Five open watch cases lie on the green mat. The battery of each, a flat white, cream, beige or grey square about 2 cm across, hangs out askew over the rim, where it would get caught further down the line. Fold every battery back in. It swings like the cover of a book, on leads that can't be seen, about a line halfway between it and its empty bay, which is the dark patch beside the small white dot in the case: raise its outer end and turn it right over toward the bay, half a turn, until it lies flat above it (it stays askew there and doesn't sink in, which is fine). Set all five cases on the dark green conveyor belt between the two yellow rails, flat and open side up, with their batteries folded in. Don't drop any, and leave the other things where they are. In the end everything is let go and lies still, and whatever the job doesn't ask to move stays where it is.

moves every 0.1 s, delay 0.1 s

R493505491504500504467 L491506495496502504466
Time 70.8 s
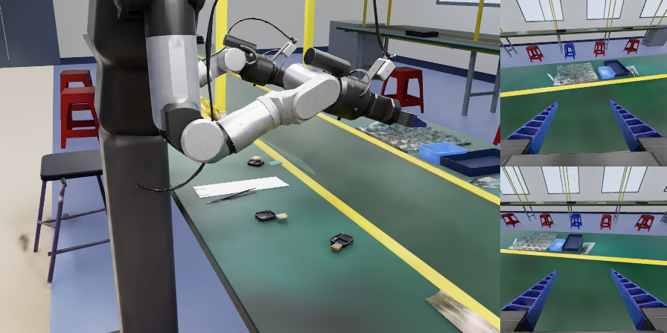C520 R590574527585529545547499412104e471568470 L550577633593529522523500403104e424569597

R485511482508500509467 L482513490492504507466
R481516472507501510480e489493462 L480513491492504507479e480494526
R480515472506500509500e487491459 L482512492493504507500e480492529
R482514478504499507500 L486510492495504506500
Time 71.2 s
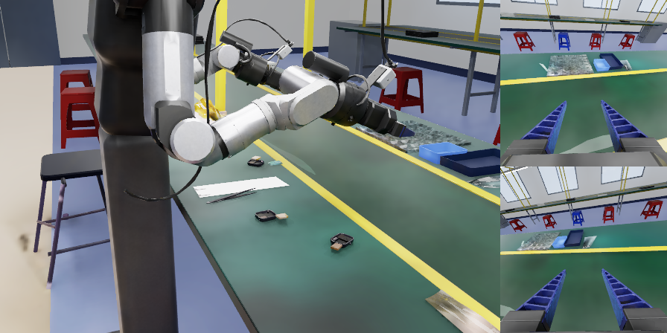C520 R583579519580534549547515413071e468566461 L543582629591541512518491402070e419568602

R483513476505501506500 L486509492494504505500
R481514474506501507500 L484510492493504506500
R483514475504501507500e486489474 L485510495495503505500
R483512476504501507500 L486509494495503505500e489493513
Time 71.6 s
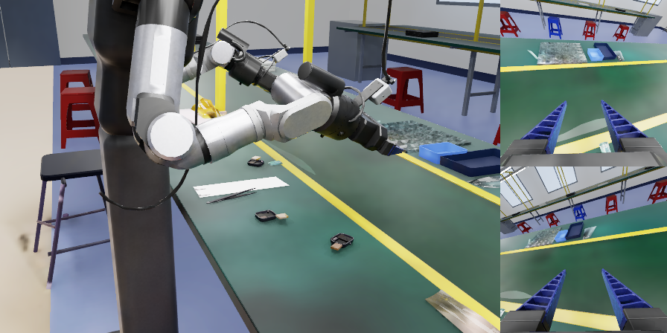C520 R576585510577538551544526414071e461562450 L537586625588548504513483402070e415566608

R480513475506500508500 L483511493493503506500e489493515
R483514476504501507500 L485510493494503505500
R484515475504501507500 L485510493494503505500
R480515475506501508500 L484511493494504506500
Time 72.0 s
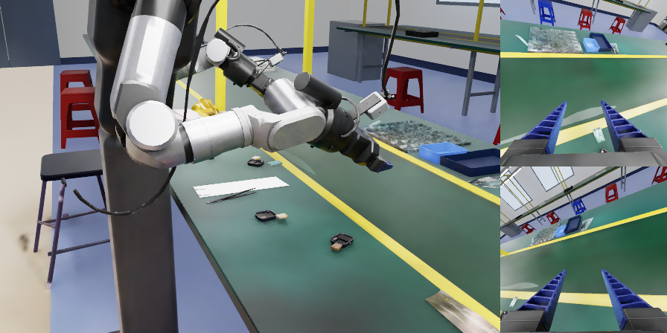C520 R568589502573541555541538417071e456557441 L531590621584554494510475404070e411564612

R483515473504501508500 L486510495495503506500
R483515475504501508500 L485511495494503506500
R482515473505501508500 L484511492493504506500
R482515475504502508500 L485511495494503505500
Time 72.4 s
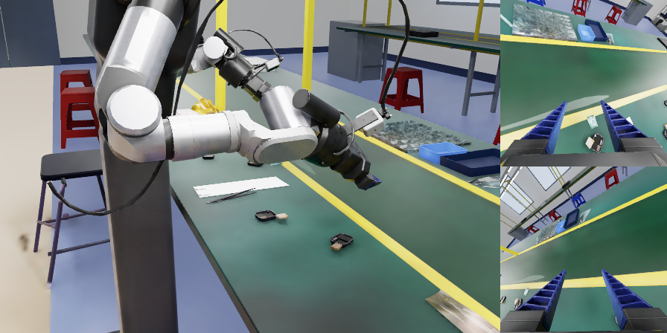C520 R561595493568545558536549421071e451551435 L525594618578560484507466406070e409562615

R483514474504502508500 L484511494493503505500
R480515474505501510500 L481513492492504507500
R486513478503501508500 L486510495495503505500
R487511481504501508500e495498500 L485511494494503505500
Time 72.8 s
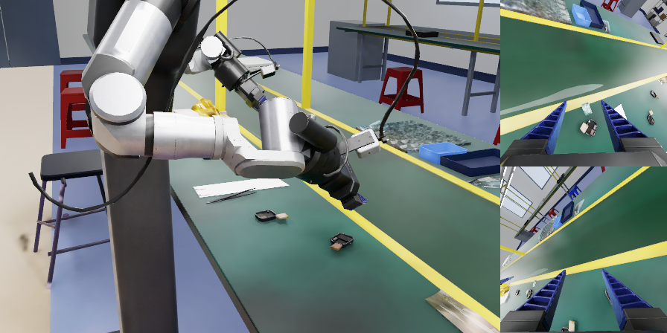C520 R554600484564549560528558423071e448547431 L519598615573563475505458409070e407560617

R484512479506502510500e496498499 L480514491491505507500
R484514477507503512500 L479515492490505508500
R485513480507502512500 L481513493491505508500
R488510482506502512500 L484511493491505507500
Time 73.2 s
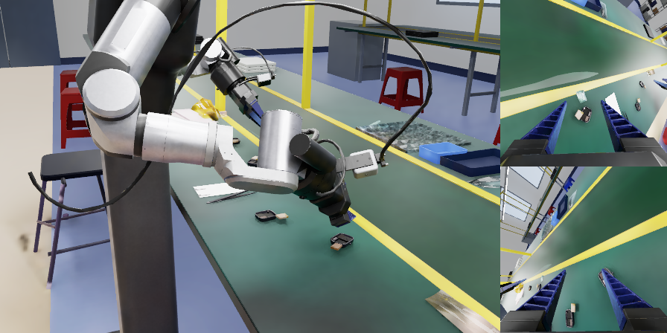C520 R547605476557552564516569430071e447545430 L511604610564566460503446416070e406558620

R490508484505502512500 L486509494490505507500
R495504491503501507500 L492506497494503505500
R496504493504501507500 L494505498495503505500
R494504493505501509500 L493505496492504505500
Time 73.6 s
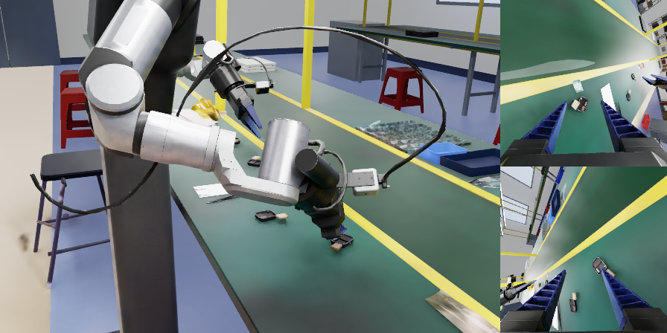C520 R544607472551554567505575434071e449544428 L506606608556566449503438422070e409557622

R496503493503501507500 L495504498494503504500
R497502495503501507500 L495504499495503504500
R497503496504502509500 L495503497493504505500
R497503496504501508500 L495504499493503505500
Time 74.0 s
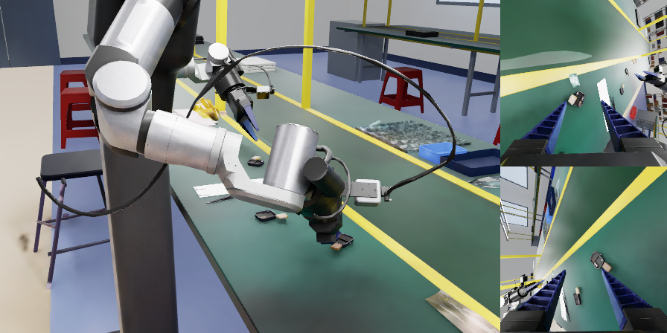C520 R542608470546557568495579439071e453543427 L504608606548564440504430428070e413557624

R496503496505501509500 L496503499492503505500
R497503495505502511500 L495503498491504506500
R497502496505502512500 L497502498490505507500
R498502498505502513500 L497502499490505507500
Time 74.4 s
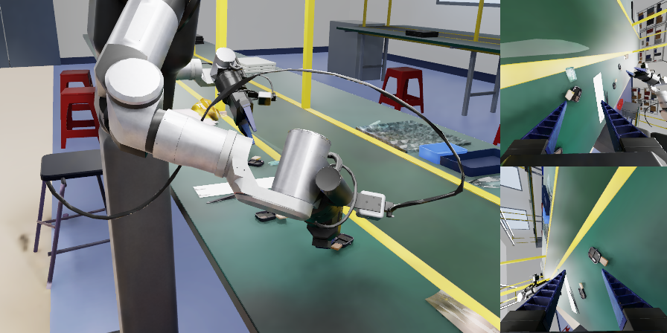C520 R540609468539558572481581445071e457542426 L502609605539559429506422438070e420556627

R499502499503501508500 L499501501494503504500
hold
hold
hold
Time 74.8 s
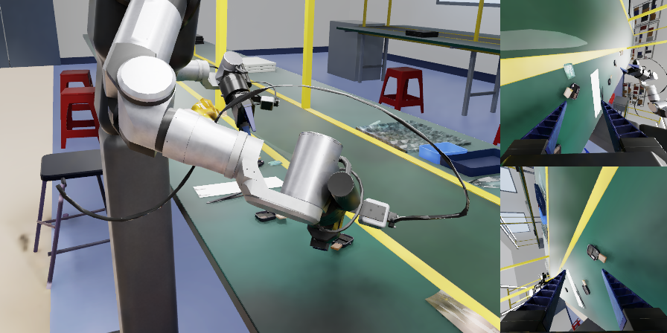C520 R540610468536558573475581447071e460541425 L501609605535557426507419442070e425555628

hold
R500502500 L501502499
R501505501 L501505499
R501505501 L501505499
R501506501 L501506498
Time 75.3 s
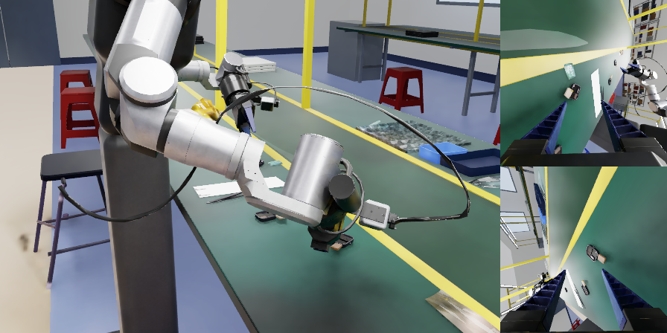C520 R540611468536558573475581447071e461542425 L501610605535556425507419442070e426555628

R500507501 L501507498
R500506502 L501506498
R500506502 L501506499
R501506501 L501507498
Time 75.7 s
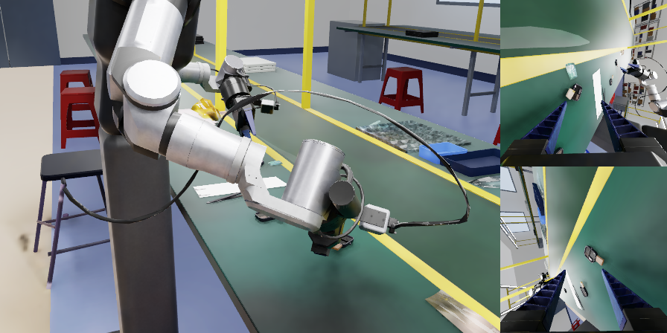C520 R541613468535558573475581447071e462543426 L502612605535556425507419442070e426555627

R500505501 L501506498
R500506501 L501506498e501498502
R500507502 L502507499e502498502
R500506502 L500506500
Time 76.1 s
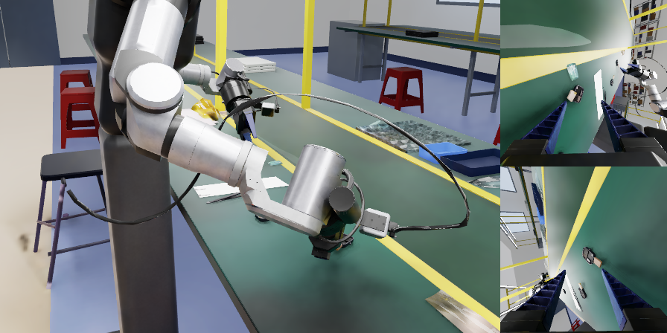C520 R541615469536558573475581447071e463544427 L502615604535556425507419442070e427555627

R501506501 L501505499
R501507501 L501507498
R500506502 L501506498
R499504501 L501505499
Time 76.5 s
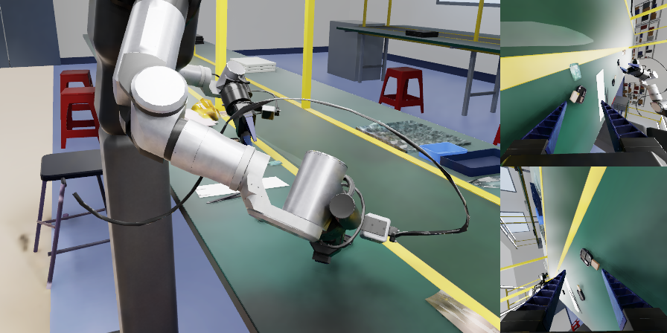C520 R541618469536558573475581447071e464545428 L502617603535556425507419442070e428555627

R500504500 L501504500
R500504501 L500504500
R499504501 L500504499
R499504501 L500505499
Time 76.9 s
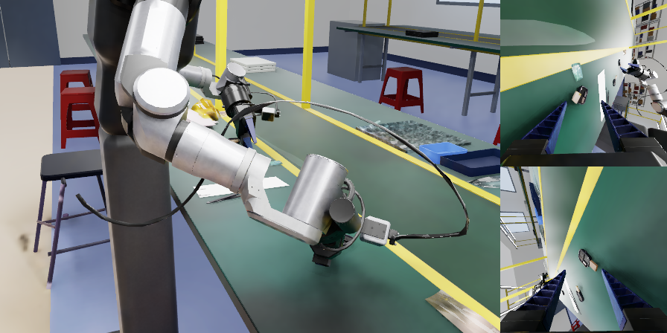C520 R541619469536558573475581447071e465546429 L502618604535556425507419442070e429555627

R499505501 L501505500
R500504501 L501504500
R500500500 L500500500
R500500500 L500500500
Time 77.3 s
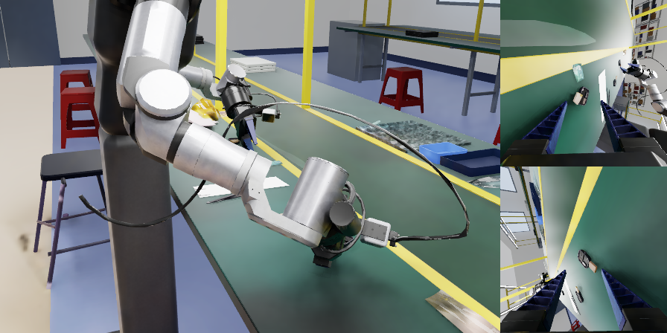C520 R542619469536558573475581447070e465546429 L503619604535556425506419442069e429555627

hold
hold
hold
R502500506 L500500492
R505499512500499499500 L501498484
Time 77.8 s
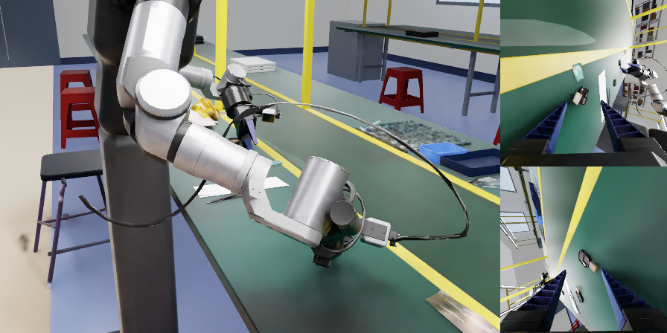C520 R542619470536559573475581447070e465546429 L503619603535557426507419442069e429556626

R503496510 L500495486
R502493505 L500493495
R501492502 L500491499
R501491501 L500489499
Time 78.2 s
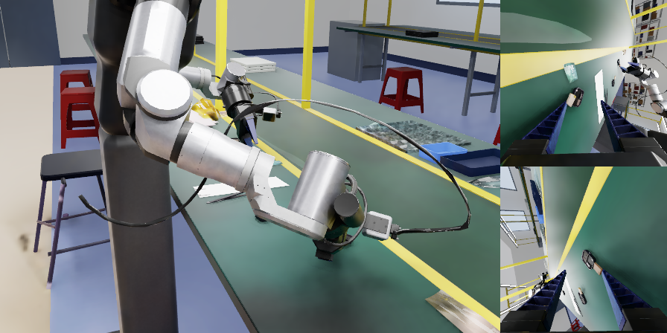C520 R543617473535558574476581447070e465546429 L503616599535557426507419442069e426557625

R502491503 L500489496
R502491504 L500489495
R503494504 L500493494
R502497503 L501497492
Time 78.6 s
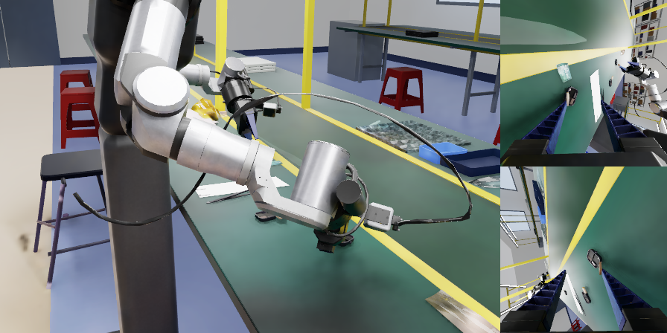C520 R544614474535558574476582447070e464545428 L503612597535557425507419442069e424557626

R502498504 L501498491
R502497505 L501497489
R503497506 L502497489
R503498506 L502498487
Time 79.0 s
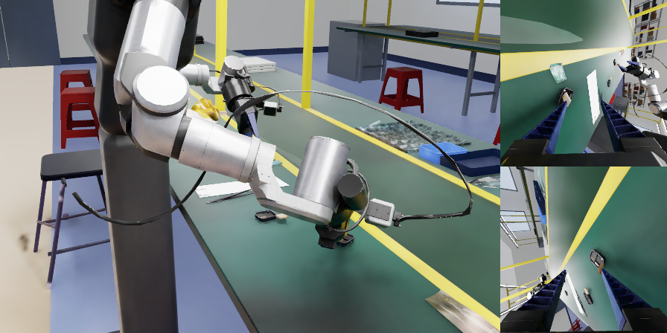C520 R545613476535558573476581447070e464545428 L504611594535557426507419442069e423557624

R503499507 L502501484502499500500
R504499507 L502503482504499500500
R504499508 L501504480509501501500
R504500508 L502504480514501501500
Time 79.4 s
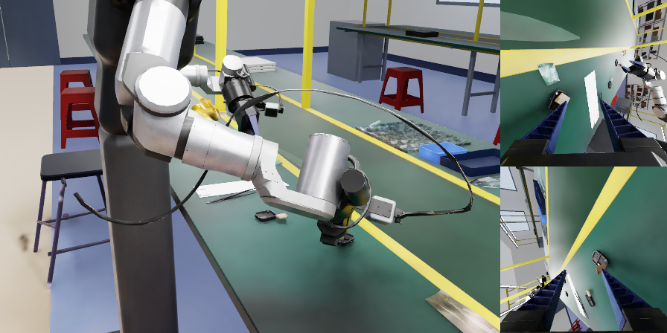C520 R546613478535558573476581447070e465545428 L505613588535563431509424436069e421559623

R504501509498500501500 L501501486514503497500
R504501510496500502500 L499499495512506495500
R506501514491499504500 L499501503512506495500
R507502516487500506500 L500501504512506495500
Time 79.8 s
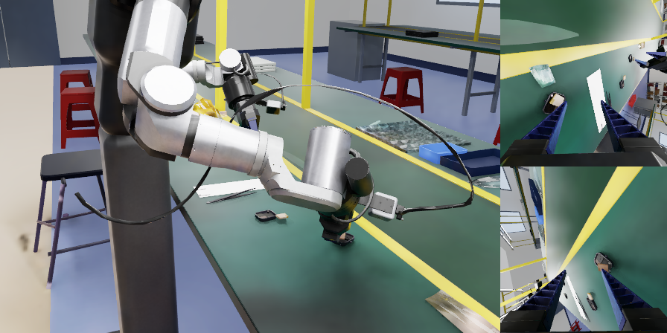C520 R548614481533565568471576441070e467543427 L505613585535574442501438422069e419559623

R504499512486502505500 L498502504512507496500
R500500505485504504500 L498502505512507496500
R497501500484505504500 L499502506512507496500
R496501500484505504500 L499502507512507496500
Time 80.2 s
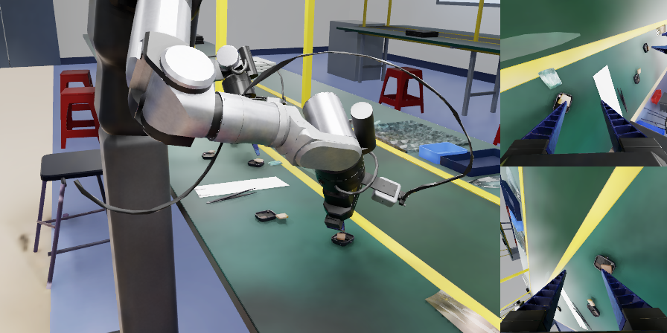C520 R549615482531581549461558428070e473537423 L504615588534581452490453412069e418557625

R498501499484505504500 L498503507512508496500
R498501499485505504500e514501504 L498503508512508497500
R498502498485506503500e514507508 L498504508512508497500
R498503499484507503500 L498504507512508497500
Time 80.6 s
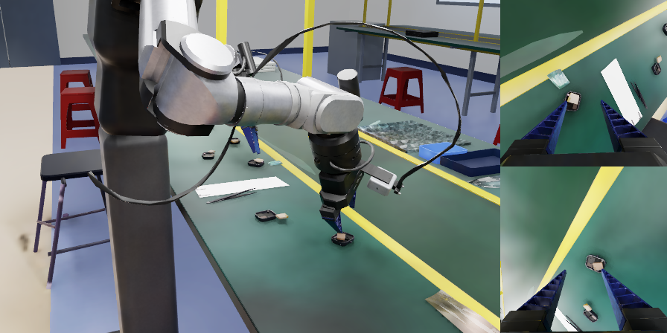C520 R548617480530592524450537421070e479535424 L504617592534587464478470407069e419556626

R497504499484506502500 L498505506512508498500
R498503500486506502500 L499504505511508498500
R498503501492504501500 L499502503506505499500
R500503501491504500500 L499502503507505499500
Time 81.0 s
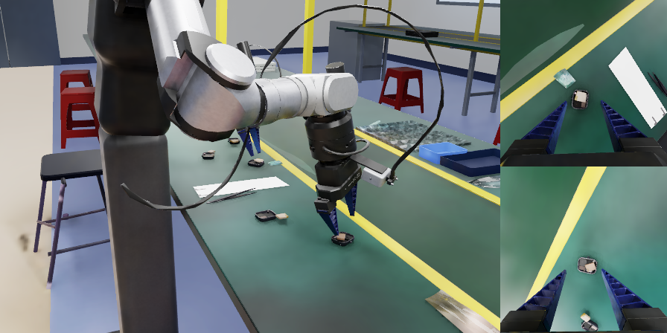C520 R548618478529596503443520421070e486539429 L503618594533591473469484407069e420555627

R498505498486506502500 L499504504511507499500
R499505502484507501500 L499504501512509499500
R500506501484507500500 L500504501511509499500
R498504503491504501500 L500502500506505499500
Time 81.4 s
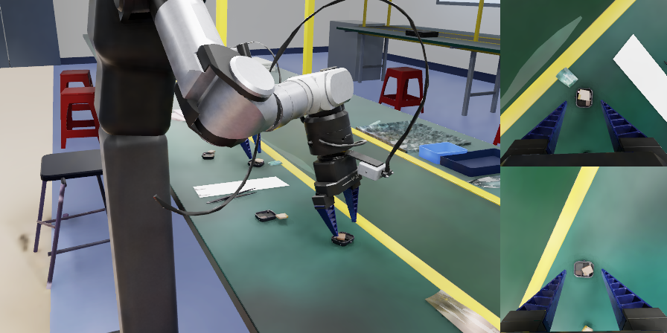C520 R547620476527594479434502425070e492543436 L503620596532594485458499409069e421555627

R500501503
hold
hold
hold
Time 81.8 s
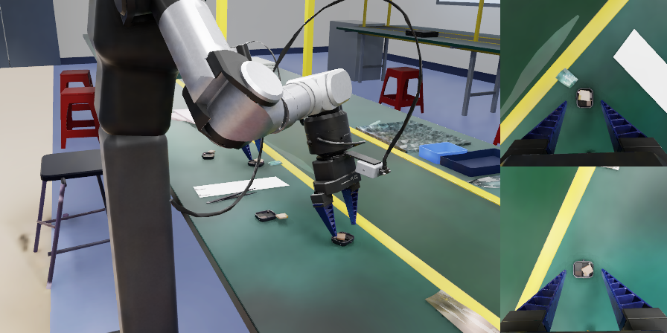C520 R547621477526594476433500426070e494545440 L503620596532594486457501410069e422555627

R499505501500502500500 L500505499500501500500
R498510500500505500500 L500510498500503500500
R498512501501503500494 L500513499500502501488
R499512501501501500494 L500512499500500501488
R498510499 L501509499500500500493
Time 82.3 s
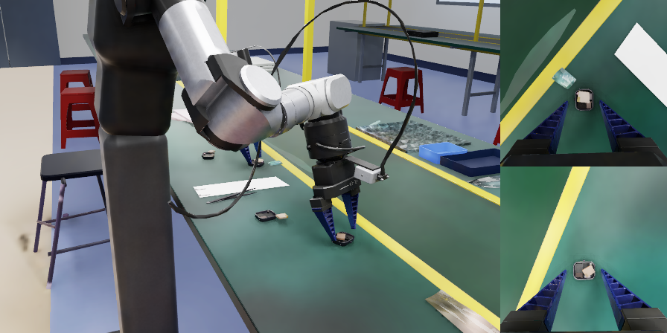C520 R547624477525594476430501429065e494546441 L503625595531594485455501411058e422556627

R498507499e503497499 L501506499
R499504500500500501472e505495498 L500503500500500500472
R501500499499499500472 L500501499500500500472
R501499500500500500484 L500500499500500500484
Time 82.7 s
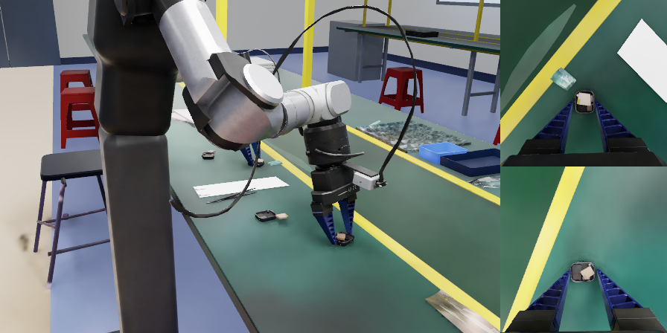C520 R546626477525594476430500428044e494546441 L503626596532594485455501411036e422556626

R501499499500500500493 L500500499500500500494
R501495500500500500493 L500496499499500500494
R501491500500500500493 L500492499499500500494
R501484500 L500484500500500500504
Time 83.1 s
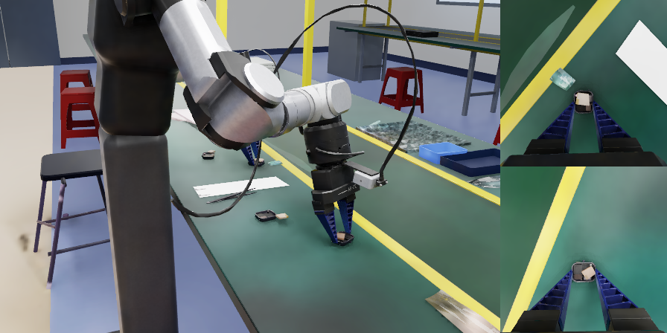C520 R546625477524594476430499428044e495545440 L503625595531594485455500411036e422556627

R501479500 L501479500
R502486501e506490495 L503485501
R502495501e505493497 L502495501
hold
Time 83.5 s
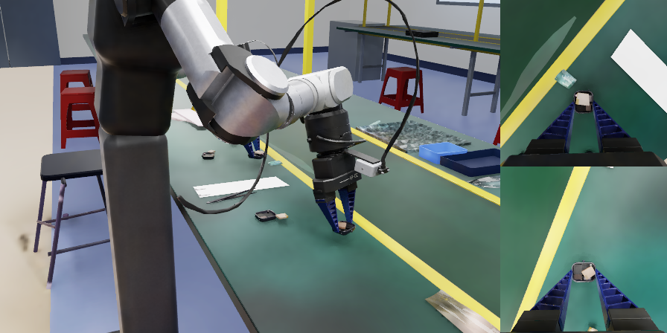C520 R547620477524594475430500429044e497543439 L503620595531594485455501411036e423555628

hold
hold
R510497505500497500490 L512496506500498500500
R521494510500495500490 L524493511500495500500
R528494513500495499490 L534493514500494499500
